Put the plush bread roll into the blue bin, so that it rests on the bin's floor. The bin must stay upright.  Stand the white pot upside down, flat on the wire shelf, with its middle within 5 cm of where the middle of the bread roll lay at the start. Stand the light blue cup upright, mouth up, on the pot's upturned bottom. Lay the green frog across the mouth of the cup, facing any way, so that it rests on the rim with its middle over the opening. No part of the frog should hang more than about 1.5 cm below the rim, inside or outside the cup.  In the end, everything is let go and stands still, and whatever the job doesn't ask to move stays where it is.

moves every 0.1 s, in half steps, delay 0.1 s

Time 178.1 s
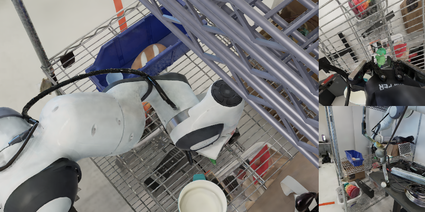C563 R537782354500600501595500532053e447656302

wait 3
R498450498
R498400498
R493378491486504498500
R482370482474510497500
R471404474460514495500
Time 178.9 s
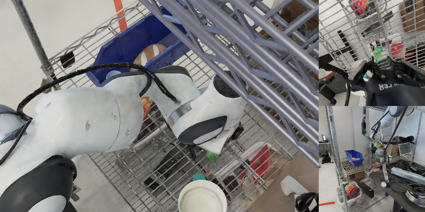C563 R538775354501600499594499533053e446652301

R465442473453518492500
R469472474449518489500
R477488473447518487500
R487494474446518485500
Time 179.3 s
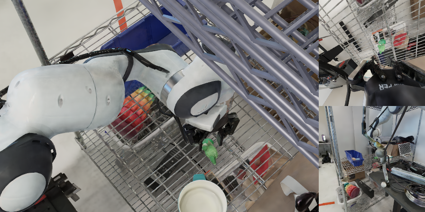C563 R533761350504597475596503527053e439649306

R493496475446518483500
R497496477446516483500
R499496480446516483500
R499498480458512484500
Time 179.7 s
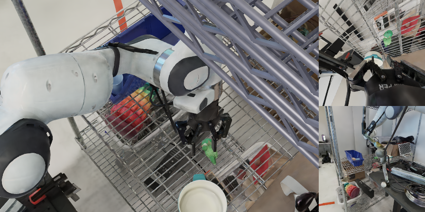C563 R529760345506585448598505519053e436657312

R498500482472510486500
R496502481481506489500
R494494481487506492500
R492490483489506494500
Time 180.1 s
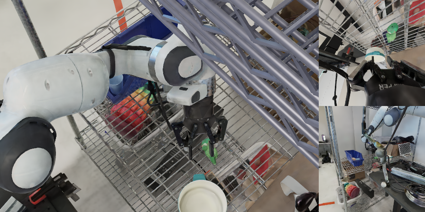C563 R528760342508576436599503516053e436666315

R490490483491506495500
R488494482491506495500
R486496482491506495500
R486498482492504497500
